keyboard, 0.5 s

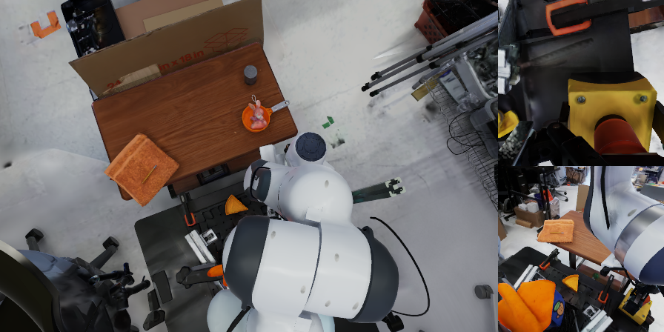R 138 1123 177, 1 100 -1, -17 1 98, 73. Camera 1154, 0 99 17, 100 0 0

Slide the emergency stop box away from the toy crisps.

> f2 x40
